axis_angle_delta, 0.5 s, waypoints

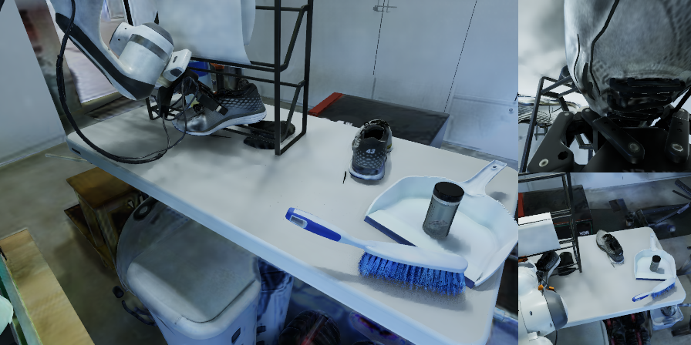R 723 188 97, 67 -33 -66, 46 89 2, 79. Camera 147 -597 476, 57 62 -54, 73 -69 -3

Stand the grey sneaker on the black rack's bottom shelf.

position: 0.1 -0.1 -0.2; rotation: 0.30 0.45 -0.84 0.1; gripper: 8.8
